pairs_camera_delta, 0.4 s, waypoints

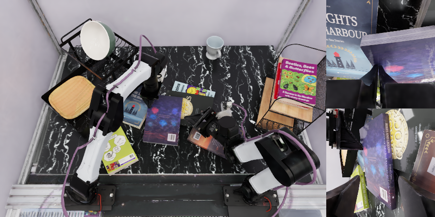R 117 51 998, -54 -51 66, 51 43 75, 63. L -58 -18 1068, 3 47 88, 95 26 -17, 0. Camera 975, -1 -50 -86

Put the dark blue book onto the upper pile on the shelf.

R: position x=-15 y=-1 z=-5 rotation rx=+1.6 ry=-5.4 rz=+0.9 | L: position x=-5 y=+8 z=+12 rotation rx=-1.2 ry=-0.5 rz=+0.3
